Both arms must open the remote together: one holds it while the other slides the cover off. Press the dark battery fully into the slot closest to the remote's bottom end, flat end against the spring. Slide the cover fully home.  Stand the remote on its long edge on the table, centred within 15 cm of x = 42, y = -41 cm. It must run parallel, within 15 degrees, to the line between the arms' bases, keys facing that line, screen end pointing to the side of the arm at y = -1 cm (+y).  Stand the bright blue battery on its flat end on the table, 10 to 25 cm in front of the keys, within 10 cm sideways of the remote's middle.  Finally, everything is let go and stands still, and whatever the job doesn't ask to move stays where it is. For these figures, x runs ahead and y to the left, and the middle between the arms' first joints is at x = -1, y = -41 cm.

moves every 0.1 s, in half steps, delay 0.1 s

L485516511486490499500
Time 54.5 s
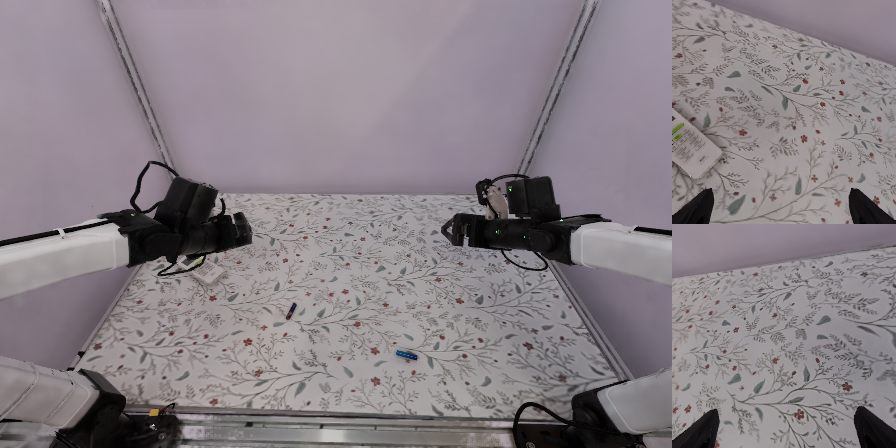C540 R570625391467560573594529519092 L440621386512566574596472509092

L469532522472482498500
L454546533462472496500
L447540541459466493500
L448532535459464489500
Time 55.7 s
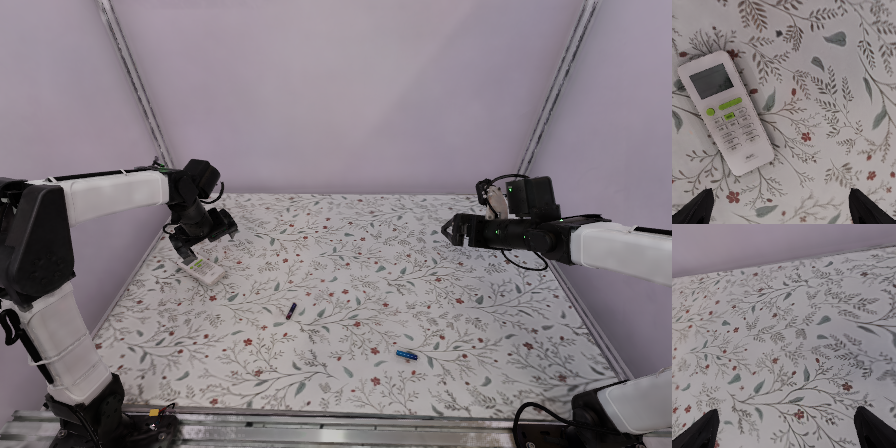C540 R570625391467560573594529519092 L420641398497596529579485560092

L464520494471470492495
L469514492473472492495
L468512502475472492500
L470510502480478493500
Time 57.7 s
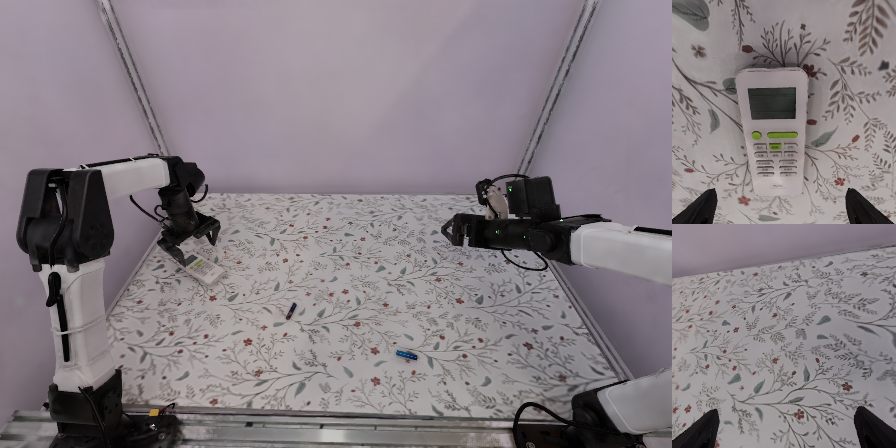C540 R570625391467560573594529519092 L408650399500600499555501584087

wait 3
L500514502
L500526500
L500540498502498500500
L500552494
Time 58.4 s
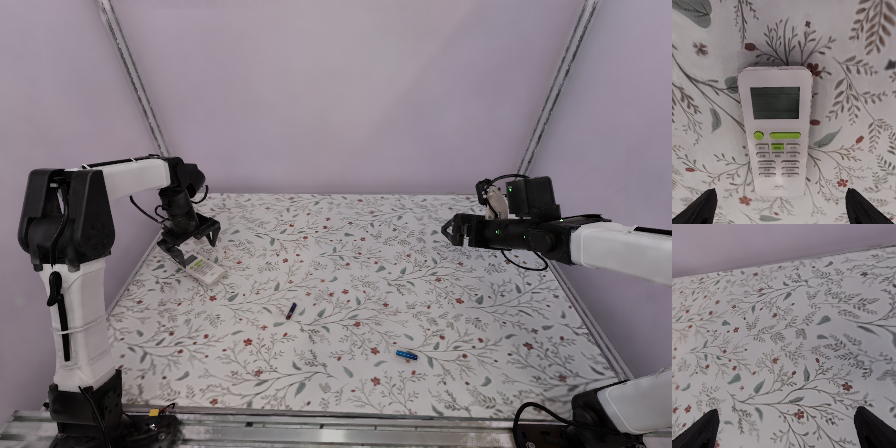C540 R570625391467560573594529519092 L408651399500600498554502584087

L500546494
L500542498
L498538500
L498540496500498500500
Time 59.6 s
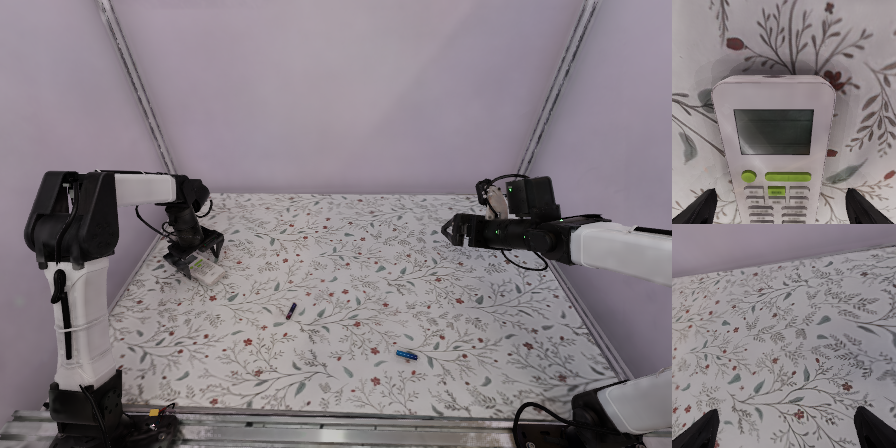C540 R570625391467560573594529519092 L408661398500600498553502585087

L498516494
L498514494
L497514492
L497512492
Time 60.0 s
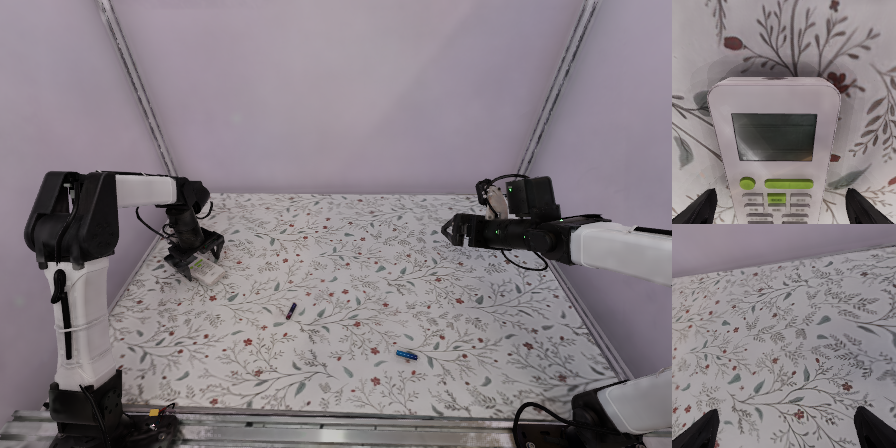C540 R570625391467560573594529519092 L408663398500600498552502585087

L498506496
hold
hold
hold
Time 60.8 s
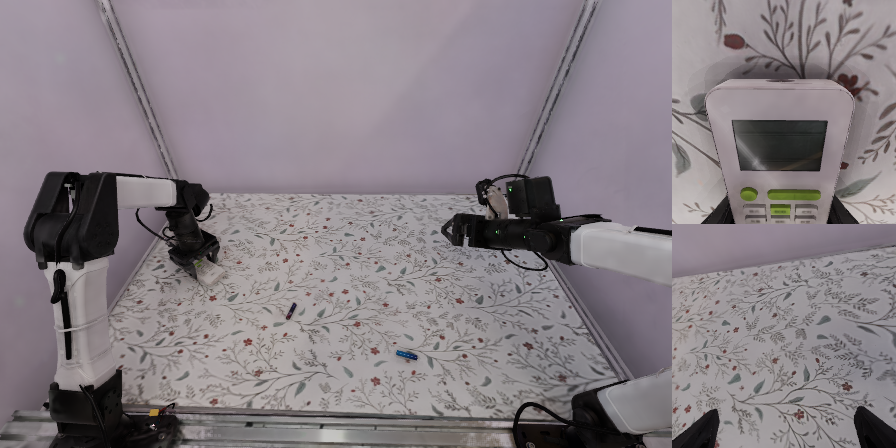C540 R570625391467560573594529519092 L408664398501600498552501585055

L500500498498500500476
L500500498500500500476
L502470498500502500490
L506440498502506502490
L508410499504508502490
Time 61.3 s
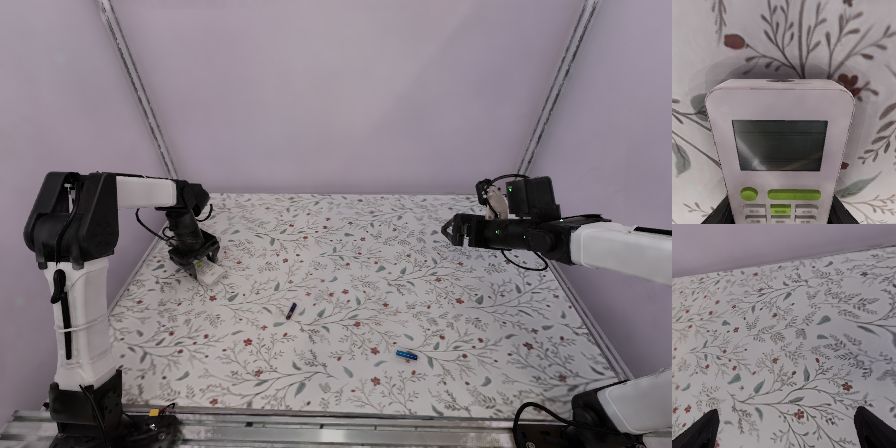C540 R570625391467560573594529519092 L408664397501600498552501585055

L520400507512522505490
L535396520525536508490
L545408521531550512490
L551426521533556514490
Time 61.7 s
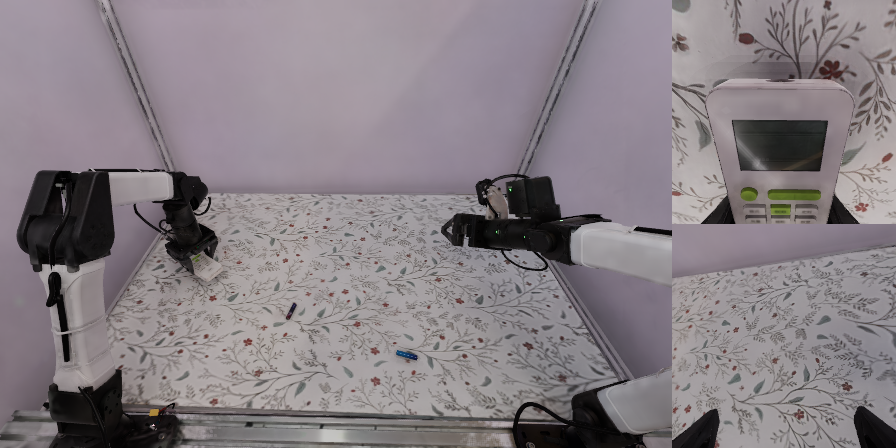C540 R570625391467560573594529519092 L409656397499600500557501582055

L549446517531558518490
L545460517531556518490
L546462525535556520490
L546458531539556520490
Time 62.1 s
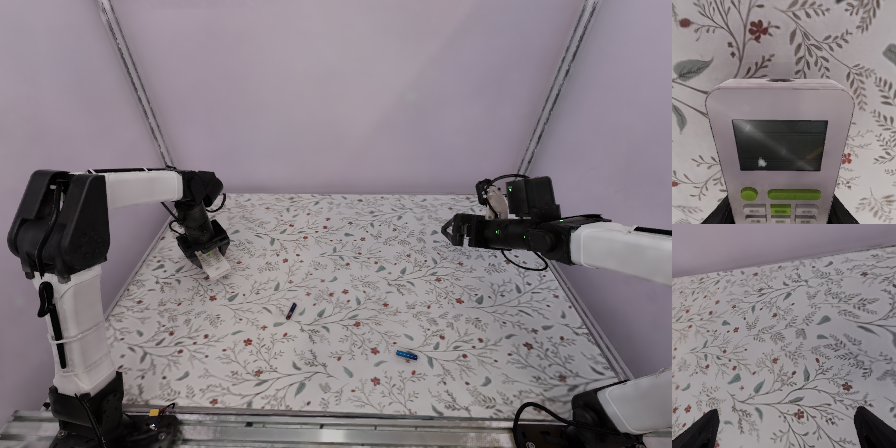C540 R570625391467560573594529519092 L417653396495599509577498564055

L550452533541556519490
L552448535543556519490
L556446534545556519490
L556448534545554519490
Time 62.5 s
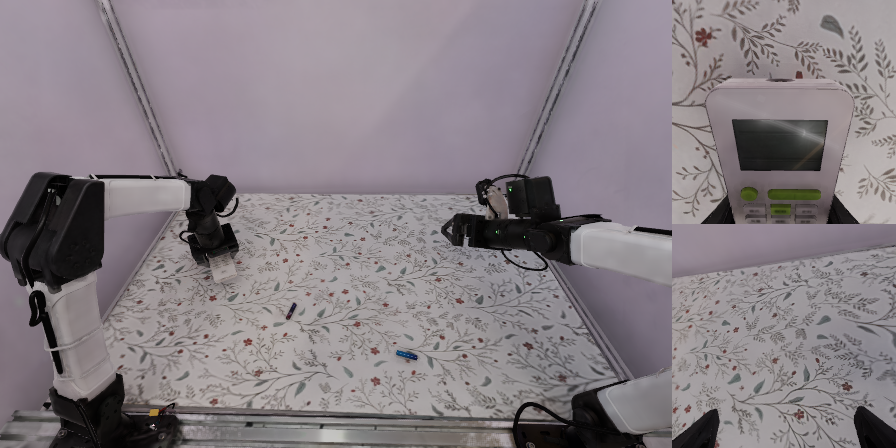C540 R570625391467560573594529519092 L425652396491597523592499540055

L558446534547554519490
L560444536547552519490
R474498498488492507500 L562442532549552521490
R449496493477482516500 L564440532549550521490
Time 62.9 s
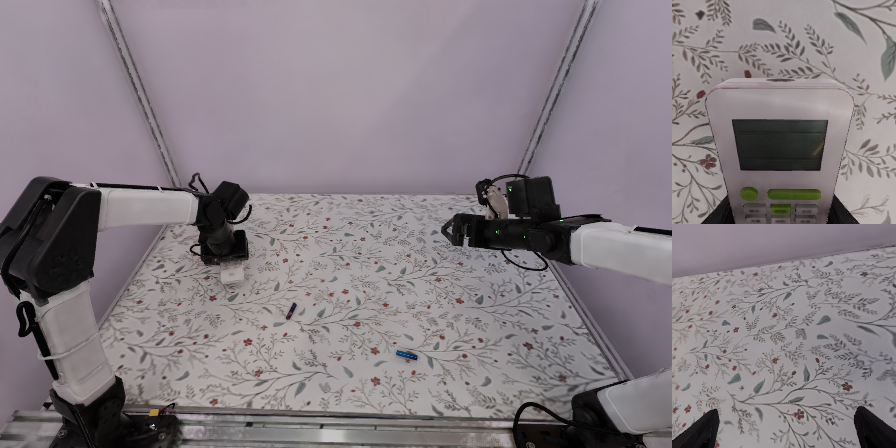C540 R570625391467560572594529519092 L431652396491593535598502519055

R425492491467474522500 L566438530551550521490
R407484488464470528500 L568436530551550521490
R400486476460468531500 L570434528553548519490
R400490468456468531500 L572432525553548519490
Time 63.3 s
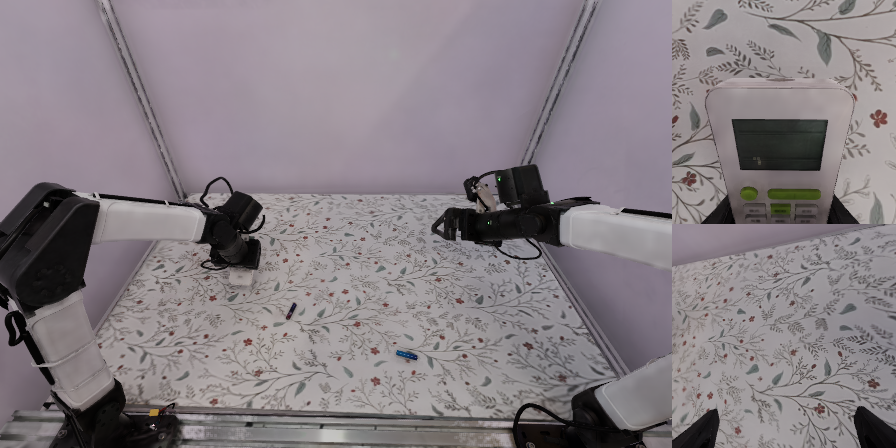C540 R561625391454567559588540524092 L441651394493586551599512492055

R402492464452470531500 L574428521555546519490
R403490462450470531500 L575426519555544519490
R405488458450472531500 L577424517557542518490
R407486454448472531500 L577422515559542516490
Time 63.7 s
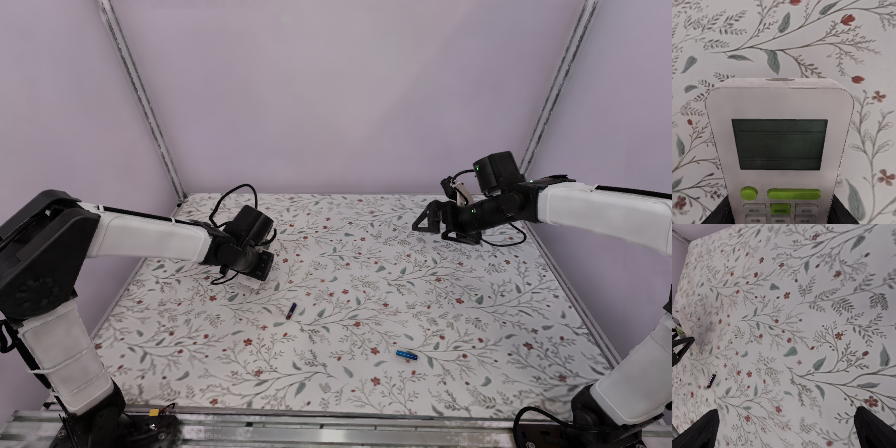C540 R549624389439570538579556524092 L450650392498577564593525472055

R409486452446474530500 L579420509561540516490
R409484452444474530500 L578416505561538516490
R413484449444476530500 L582410501563536514490
R414482445442478530500 L582408499563536514490
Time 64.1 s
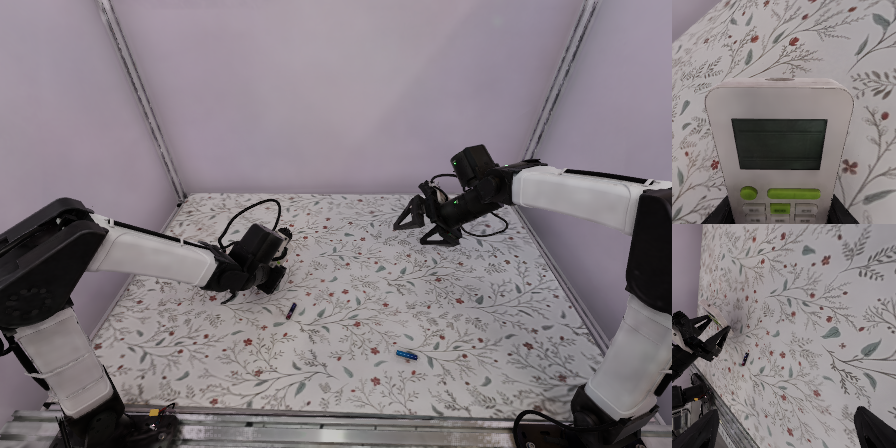C540 R539624387430569518571568519092 L458650389504567574582540459055

R418480443442478528495 L580408491565534512490
R418476445440480528495 L577408487565532512490
R420474447440480526500 L577410479565530510490
R422476445438482526500 L577412475565528510490
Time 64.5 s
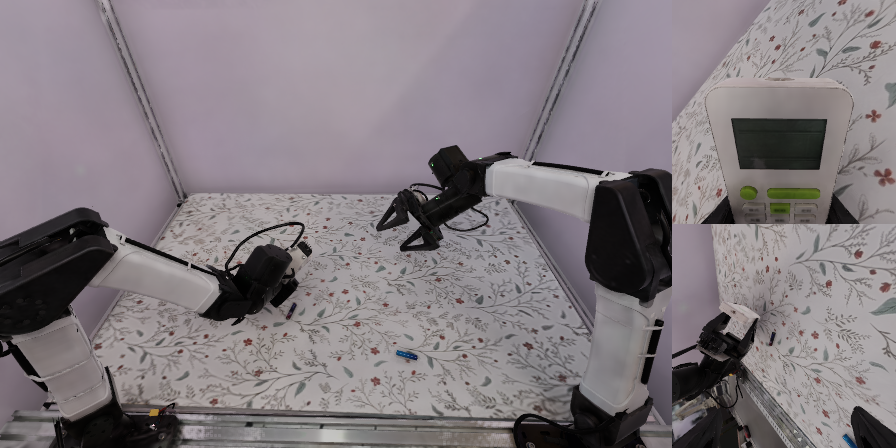C540 R528624383422563496562578507088 L468647383514552584567557453055

R424474445437482524500 L572418469565524510490
R430474446439484524500 L566428466561520510490
R445472453449488519500 L550432475552512505490
R453476457459490517500 L539430479544508499490
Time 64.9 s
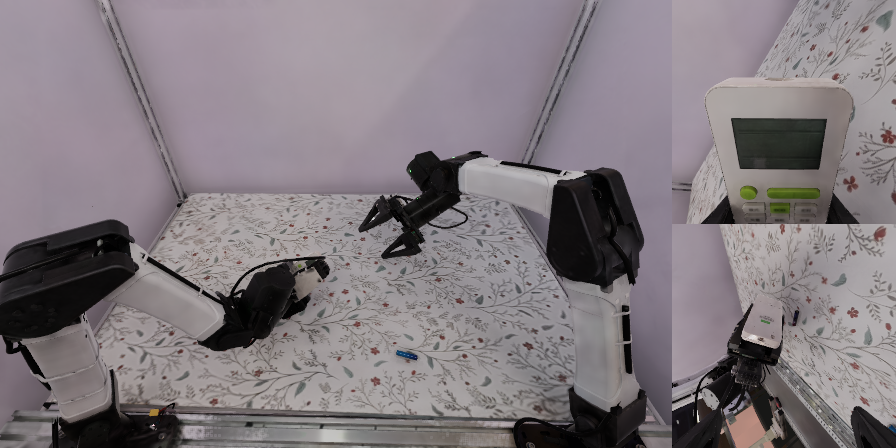C540 R518624379418553477556583492088 L477643376525535591552574458055

R457478461467492514500 L529430486538504494490
R458480465475494512500 L525436484534502492490
R458482469479494511500 L523446484528502492490
R462484474483494511500 L521454487524502492490
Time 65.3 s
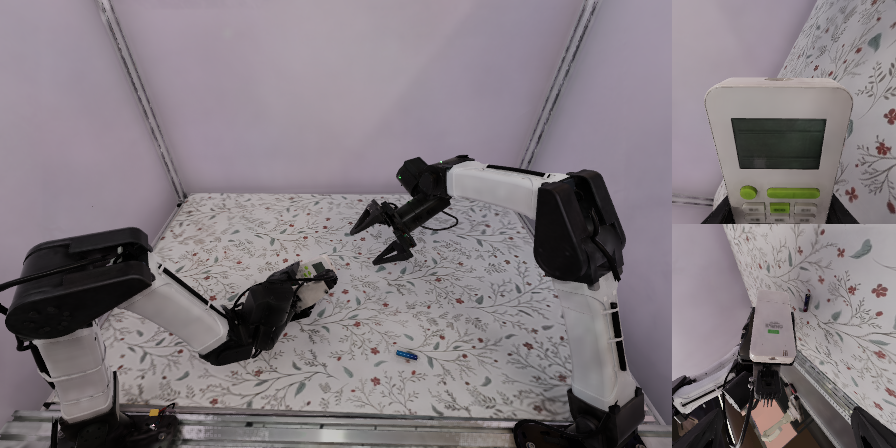C540 R512623375417547469554583483088 L481640373528522593547582466055

R467486478485496511500 L519456487522502493490
R469490482485496511500 L517458489520502493490
R469490480485496509500 L517460487520502493490
R469494478485494509500 L517460485520502493490
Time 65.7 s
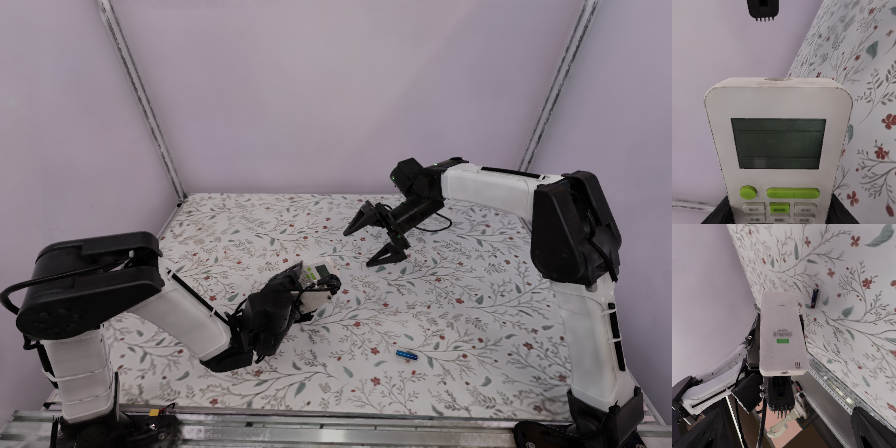C540 R510623374417545468552583481088 L482638372529518594545584470055

R475496480485494509500 L517462489515500491490
R481494481487494509500 L513464491513500489490
R485490485489496509500 L510464495511498487490
R487488485491496509500 L510466497509498487490
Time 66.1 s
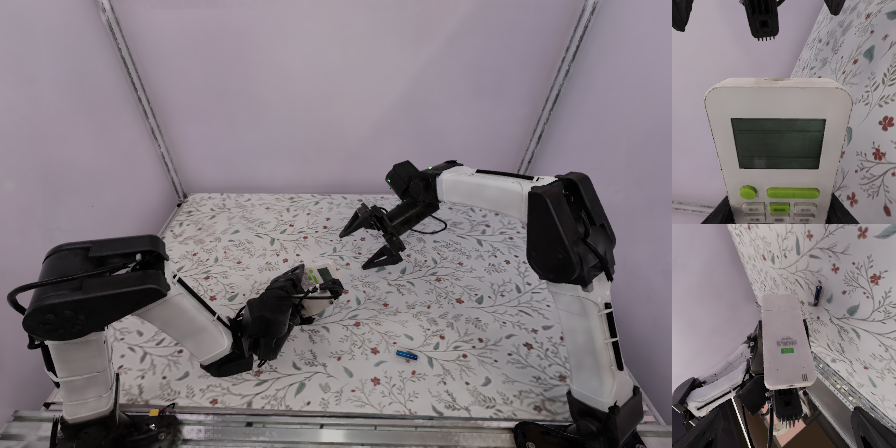C540 R508624373417544466552583478088 L483637371530515594543586472055

R487488485490496507500 L510468495509500487490
R489488483490494507500 L510470495509500489490
R491492485492496506500 L510472497507500490490
R493494488494496504500 L508478499505500492490
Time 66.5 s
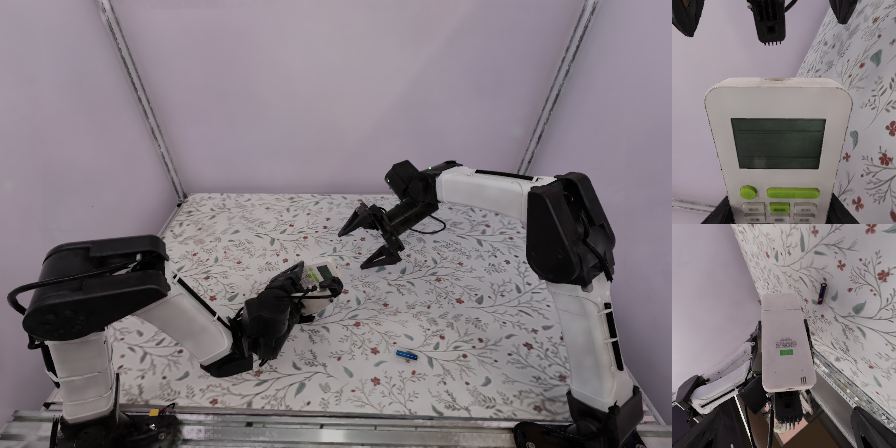C540 R507623373416541465550583477088 L483636371530513595545585474055

R497496492 L506486500504500494490
L506490500
L504494502
L504498502
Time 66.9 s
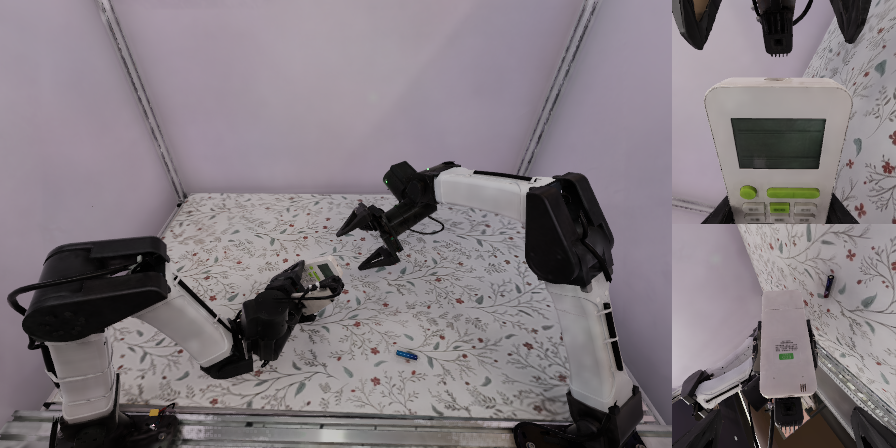C540 R506622372416539463549584477088 L484634370530510595547585476055

L504498502
L504498502
L504498502
L504498502
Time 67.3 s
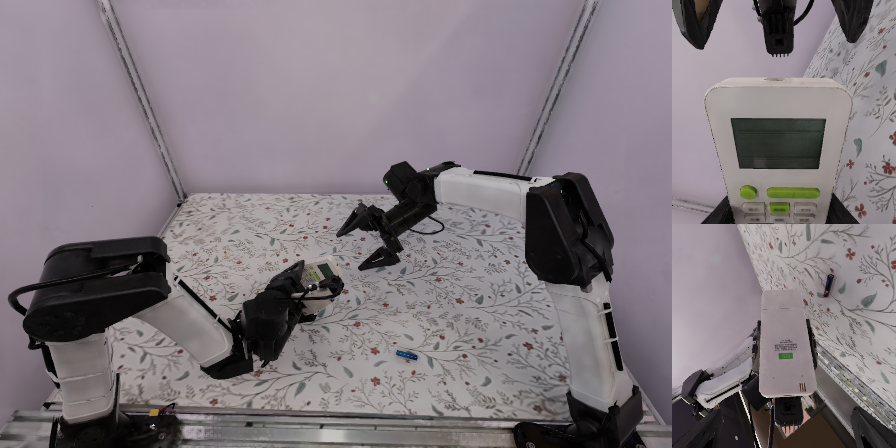C540 R506622371416539463549584476088 L484634370530510595548585476055

hold
hold
hold
hold
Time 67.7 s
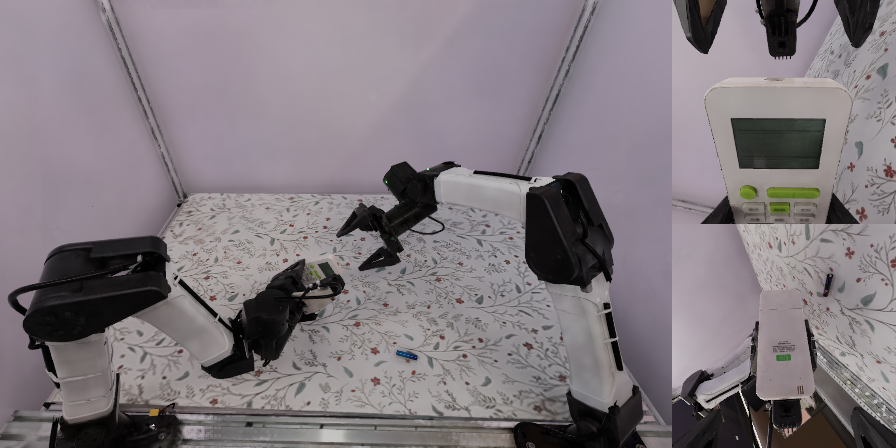C540 R506622371416539463549584476088 L484633370530509595548584476055

R486508495
R469514486502502502500
R471514486
R467514486504502504500
R468496496510504505500
R468490502512504507500
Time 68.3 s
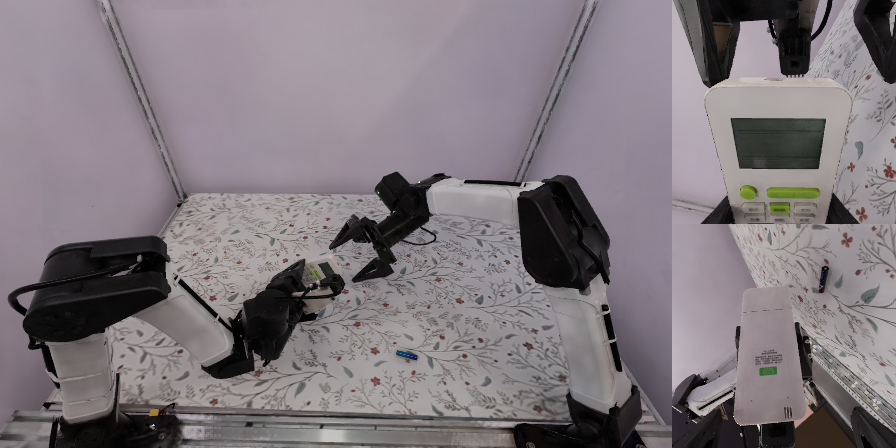C540 R502627367417538460550582473088 L484633370530509595548584476055

R476486502512504505500
R480482503514504505500
R482484503512506505500
R484486503512506505500
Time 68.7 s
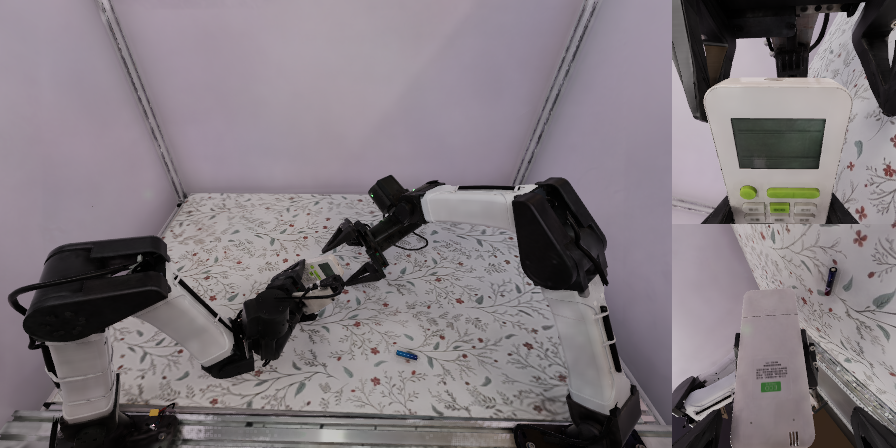C540 R498628366416537460549583474088 L484634370530510595548585476055

R482484501512504505500
R480476501514504505500
R480474501516504505500
R486476503514506505500
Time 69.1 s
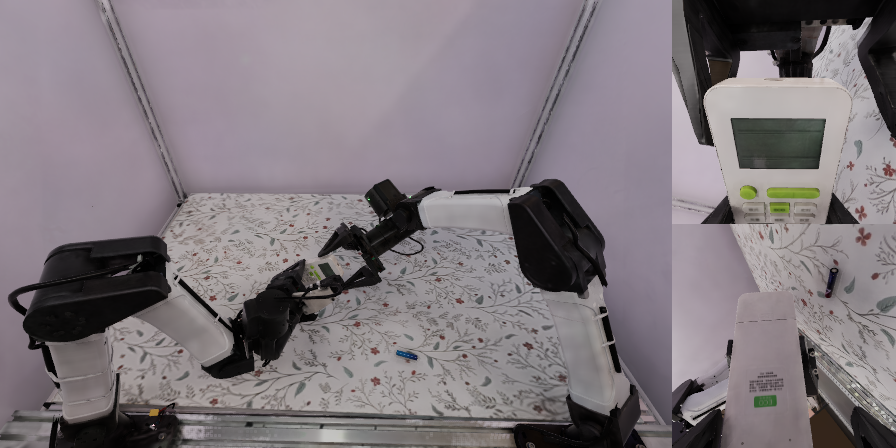C540 R496630365416537461549583473088 L484634370530510595548585476055

R492476506514506503500
R497472508514506505500
R499466512514504505500
R499466510514504505500
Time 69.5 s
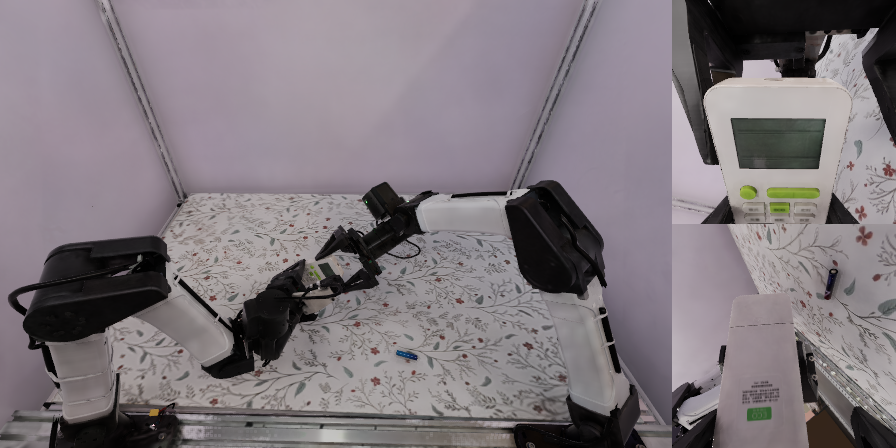C540 R495631364416537461549583473088 L484634370530510595548585476055

R499466510514504505500
R499468508512504505500
R500476506510502503500
R500494504
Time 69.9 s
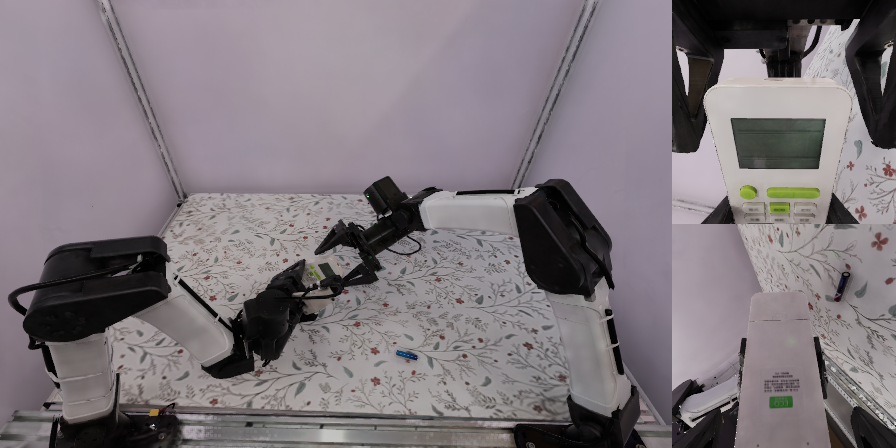C540 R494627365414537464547586477088 L484634370530510595548585476055

R502508502
R500512502
R500510500
R500510500
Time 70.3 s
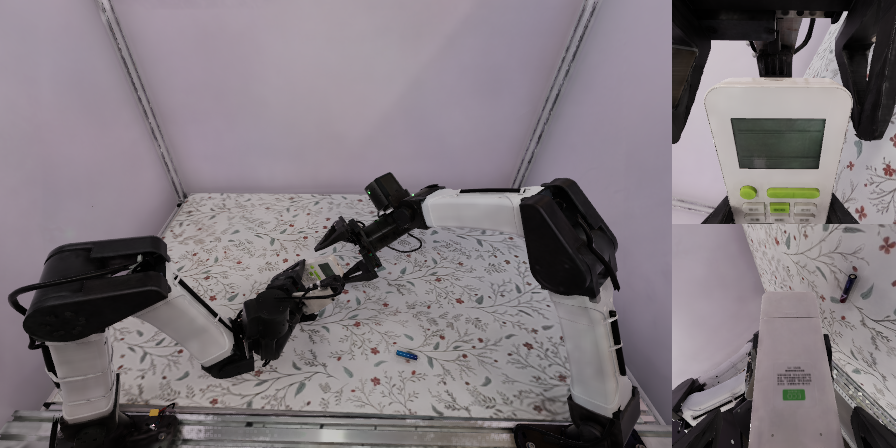C540 R494626365414537465546586478088 L484634370530510595548585476055

R500510500
R500510500
R500510500
R500510500
R500508500
R500508500
R500506500
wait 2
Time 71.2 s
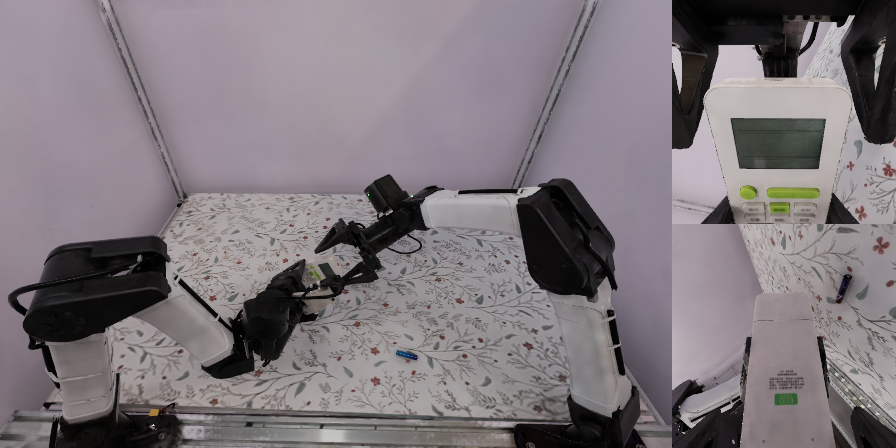C540 R494627365414538465547585478088 L484634370530510595548585476055

R500496500
R500496502
R500496502
R500496500500500502460
R500496500500500502460
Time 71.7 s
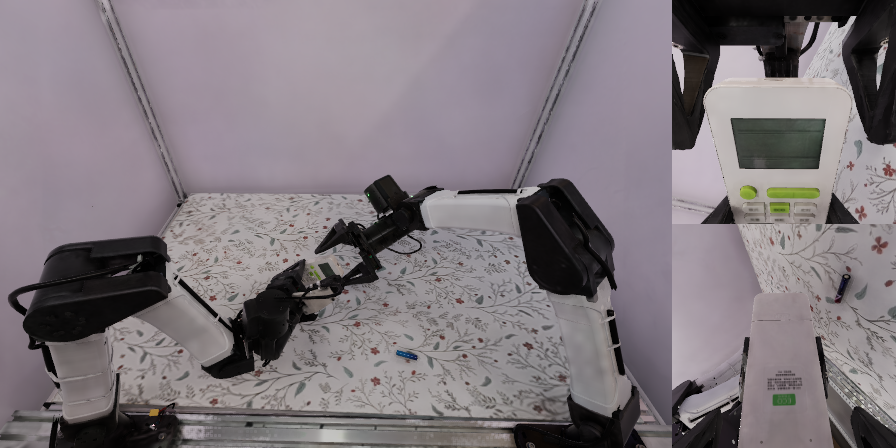C540 R495628365414538465547585478080 L484634370530510595548585476055

R500496502500500502460
R500496500500500502476
R500496500500500502477
R500496500500500502477
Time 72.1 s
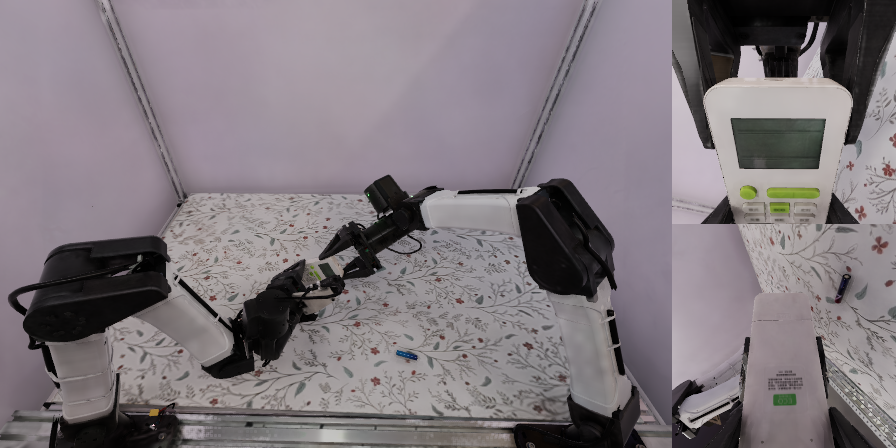C540 R495627365414538465547585478055 L484634370530510595547585476055

L500500500500500500530
L500500500500500500530
L500500500500500500526
hold
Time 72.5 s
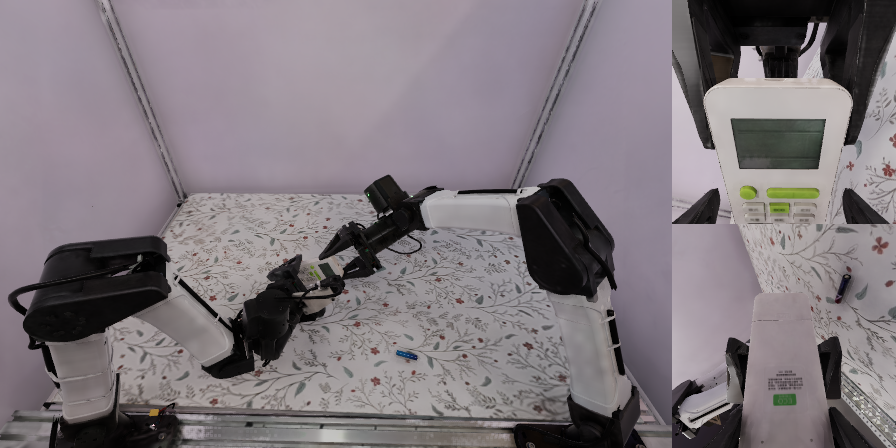C540 R494627365414538465547586478055 L484634370530510595548585476083

hold
hold
hold
L490498473
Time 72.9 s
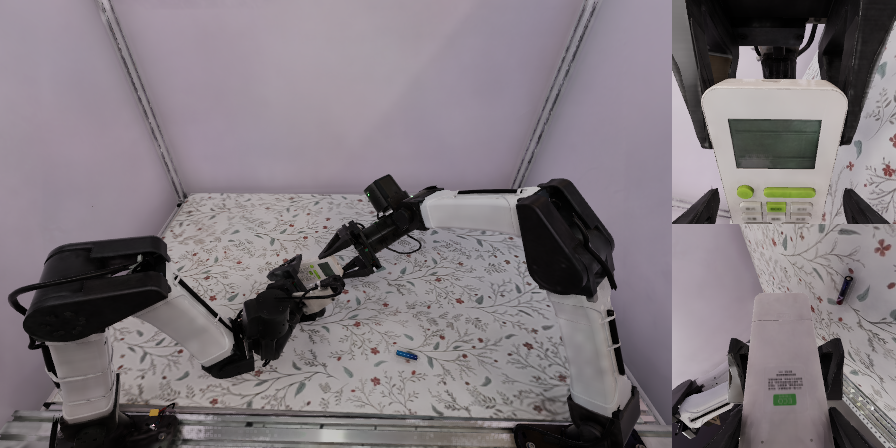C540 R494627366414538465546586478055 L484634370530510595548585476083

L482494445
L473492420
L462488404
R504504500514494503490 L454482407
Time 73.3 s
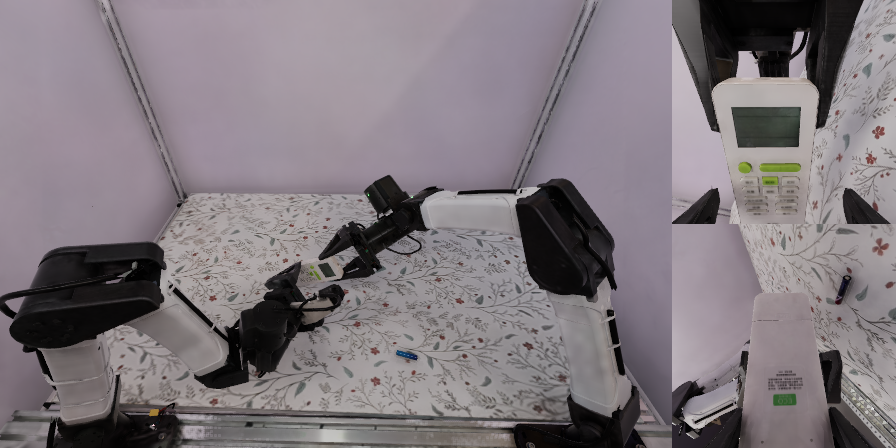C540 R494628365414538465547586478055 L484634363533510594547585475083

R510510501529488508490 L446488413500492500500
R514516503541482511490 L443496417500490504500
R518524501549478511490 L441500418500490506500
R520528503551476511490 L439502418501488508500
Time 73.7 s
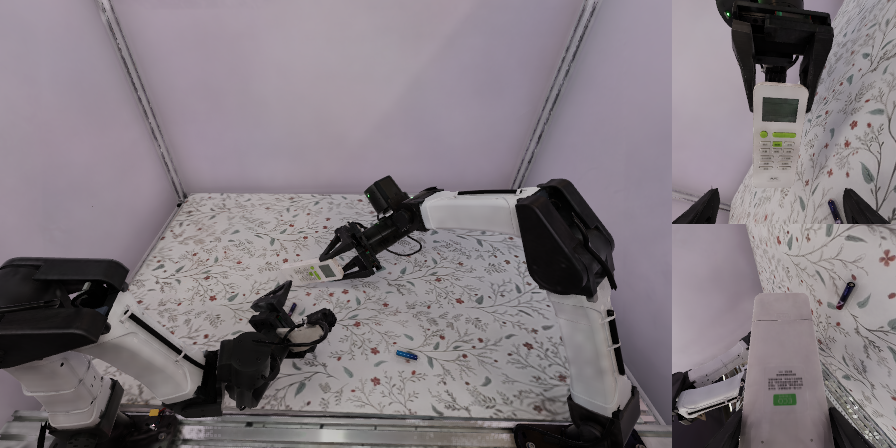C540 R495628365415538464543590494055 L481630346536508593549583474083

R522532505553476509490 L437504420501488508500
R524536506553476509490 L445508449501488510500
R525540508553476509490 L449514479501486512500
R525544508553474507490 L456520503503486514500
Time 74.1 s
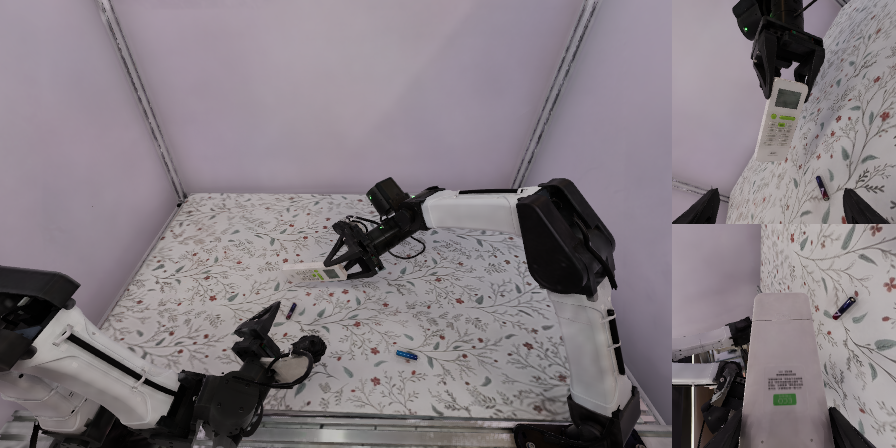C540 R497629365416540464536592517055 L478628335536509593552581472083

R525548510553474507490 L462518506503490514500
R525550510552474505490 L470510506505492512500
R523546511555474507490 L472510504505494510500
R523540511555472509490 L483508513490504507500
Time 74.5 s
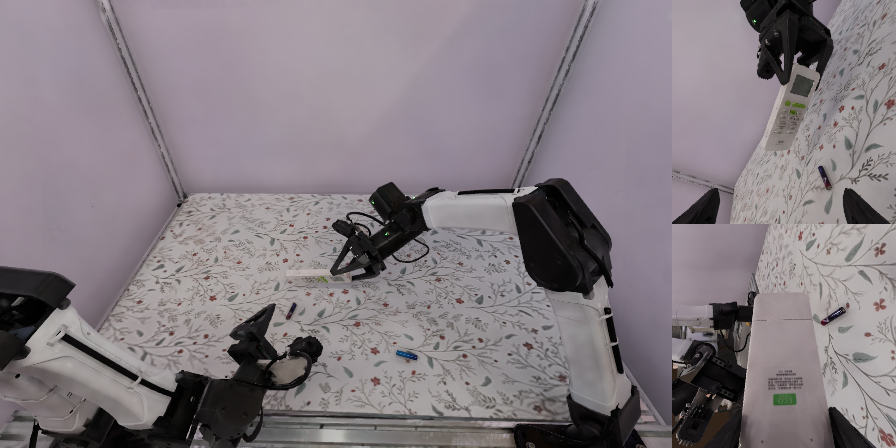C540 R500634365418542463526587541055 L476629336533509594550583474083

R523538511555472509490 L499504520478514501500
R525542510553470507490 L512500527464520496500
R525542510553470507490 L522506525456526495500
R525542510551470507490 L527516516450528497495
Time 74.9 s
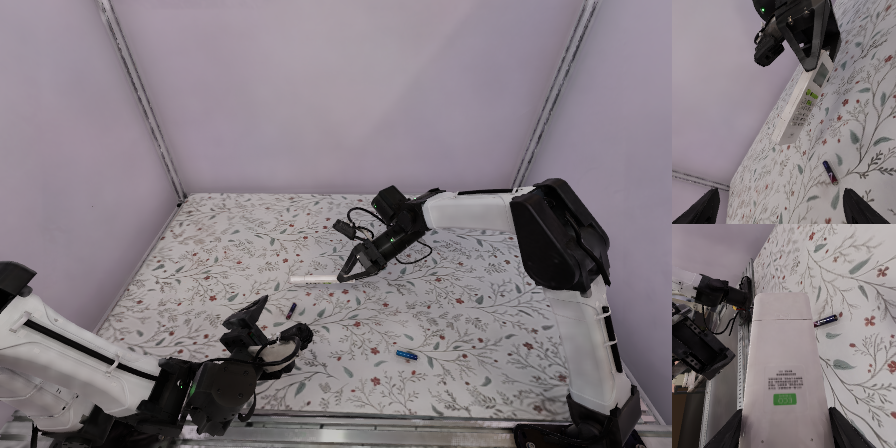C540 R502638365420546462511574566055 L472628341535519592551579465083

R525538510551468509490 L531516508446530495495
R525536510551468509490 L528516502443528494500
R525534510551468509490 L524514498441526492500
R525534508551466509490 L519512491441522490500
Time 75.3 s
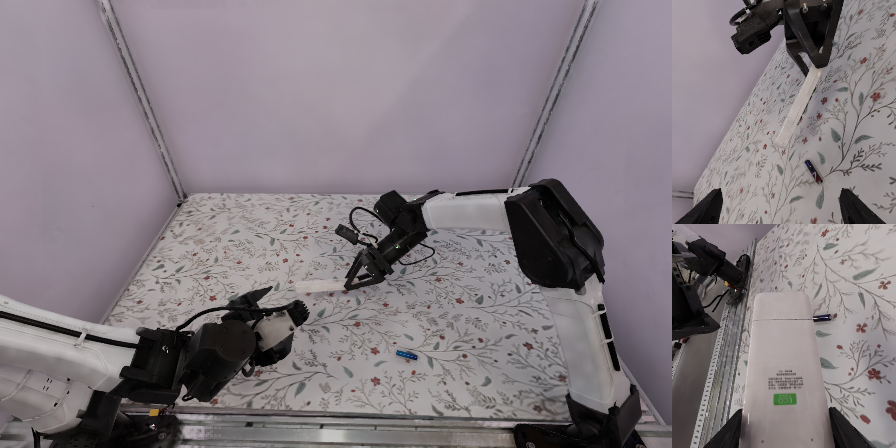C540 R505641365422549461497560580055 L473629344542536584550568446079

R524534506549466509490 L515510485441518486500
R524536506547464509490 L513506479441516484500
R526538506547464509490 L511504479443514482500
R526538506547464511490 L511500481443512482500
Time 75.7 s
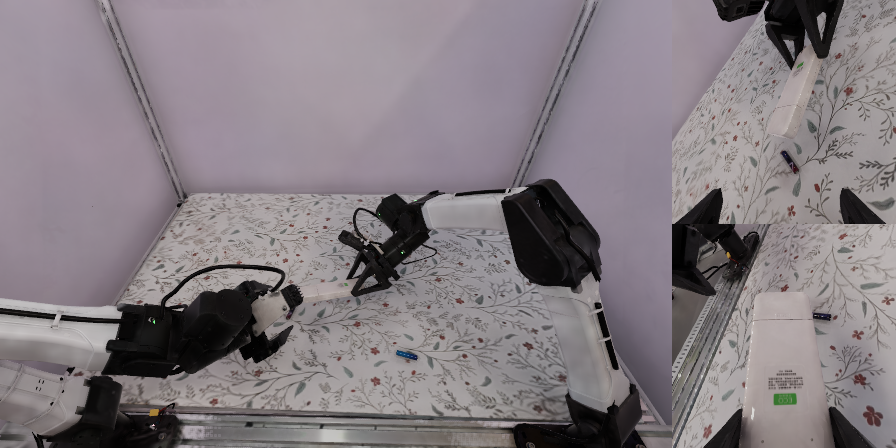C540 R507644366424551460480539590055 L472631345547554570551549429079

R528538504545462511490 L513498483443512480500
R528540502543462511490 L517496483443512480500
R528546500543462509490 L519494483442512478500
R526560500537466508490 L531504488446512477500
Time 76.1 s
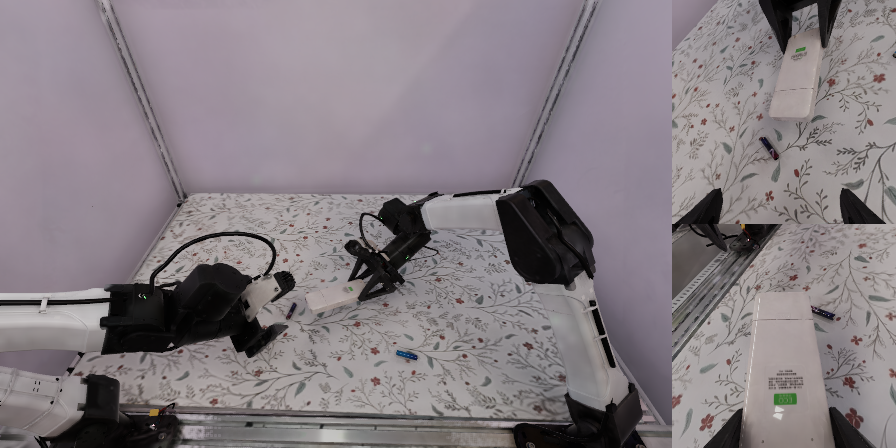C540 R510648366426553459462517591055 L469633345550567555554526420079

R524572498530472504490 L544514493450514477500
R520574499518480501490 L564534504465514482500
R518568497510488495490 L579544511477514485500
R516558497504494494490 L589534520491512483500
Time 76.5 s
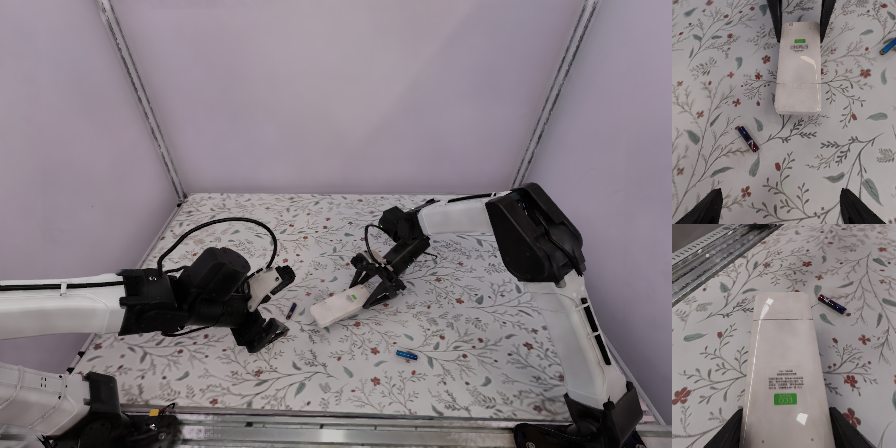C540 R511656366428555458450501586055 L471642346551578537555504417079

R516546497502498494490 L582504523501510478500
R514538499500498494490 L580488527504510476500
R514536499497500492490 L578480527506508476500
R514532499497500492490 L574486525507508478500
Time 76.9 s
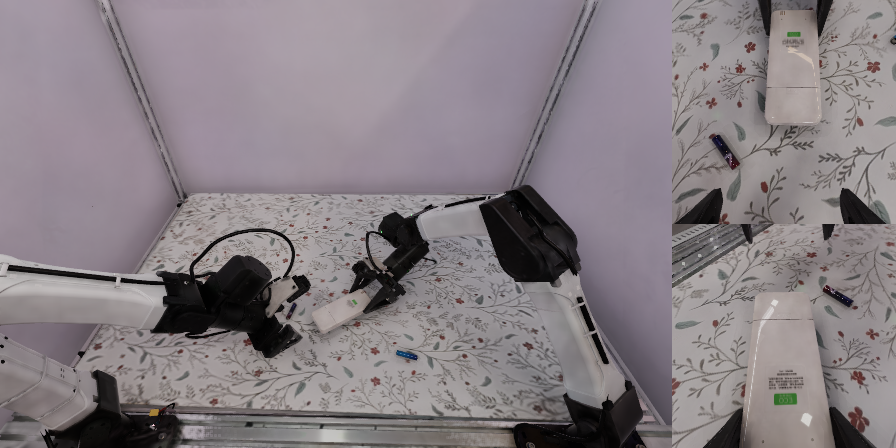C540 R511658366428555458449499586055 L475648348551578535555502416079

R514530497497500492490 L568490522505508482500
R514528497495500490490 L561486518505508482500
R516530495495500490490 L559482516505508482500
R516530495495500490490 L557482516505510482500
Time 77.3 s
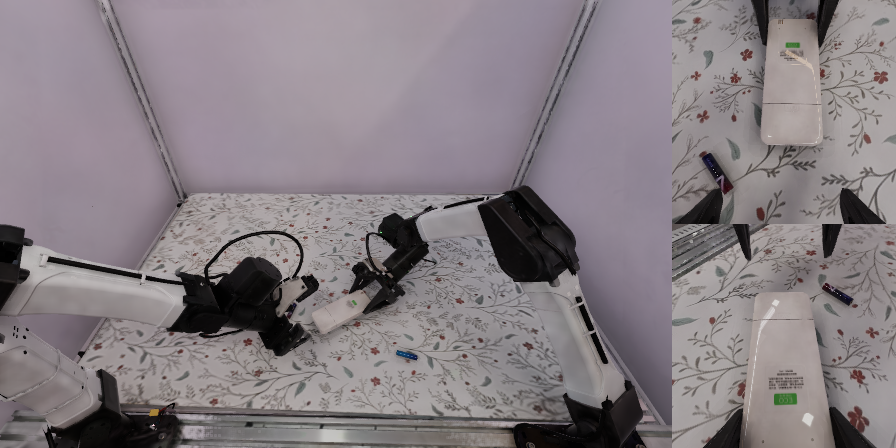C540 R511659367428555458449498586055 L479651350552578535555501416079

R516528495495500490490 L557484514505510484500
R516530495495500490490 L555484515505510484500
R516530495495500490490 L553484513505510484500
R516530495495500490490 L549478511505510484500
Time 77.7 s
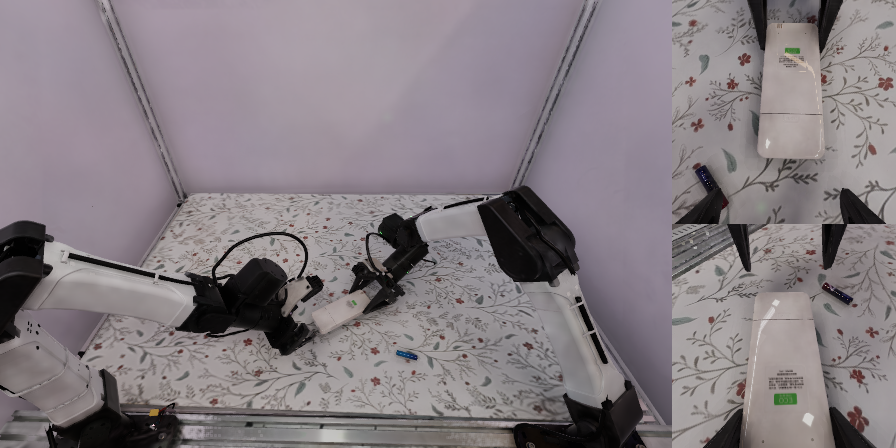C540 R511659367428555459449497586055 L481653351553577536555501416079

R516530493495500490490 L547476509505510486500
R516526493493500490490 L545474507505510486500
R512516495495500492490 L542474505505510486500
R506506498 L540476505505510486500
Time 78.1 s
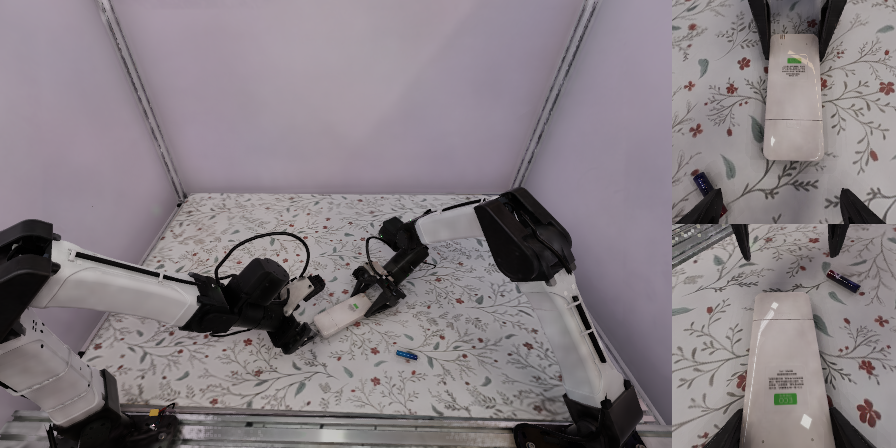C540 R512662367429556458449499586055 L482653352553577536555501416079

R506504498 L538478504503510486500
R504504498 L536480502503508488500
R504504498 L526484500503506492500
R504504498 L514490499502504496500
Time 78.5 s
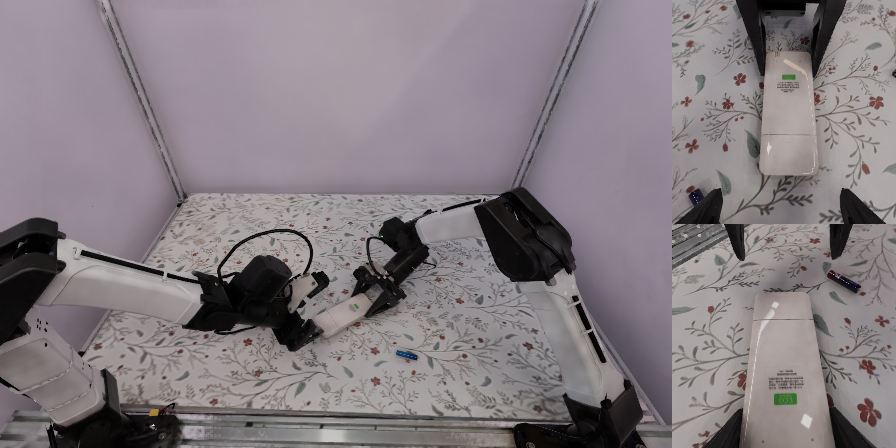C540 R512662367429556458448499586055 L486651353558574536553499415079

R504504498 L504498500
R502504500
R502504500 L498504498
R500504500
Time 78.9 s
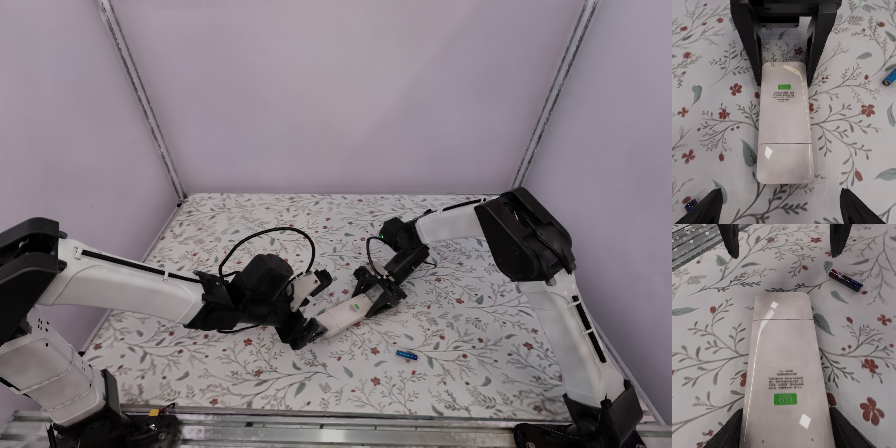C540 R513662366429556457448500586055 L488650353560572535552498415079

R500504502
R500504502
R500504502
R500504502
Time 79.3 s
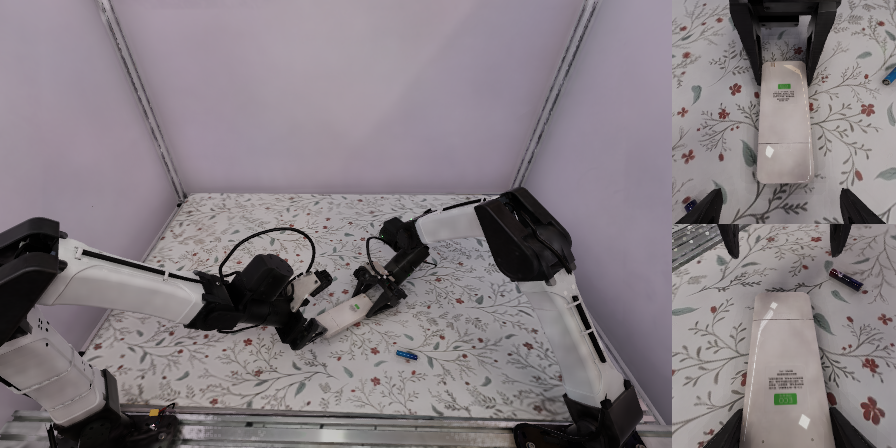C540 R513662366430557457448501586055 L488650352560572535552499414079

R500504502
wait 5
L510516505
L521526509500498498500
L523528511
L525520514501498492500
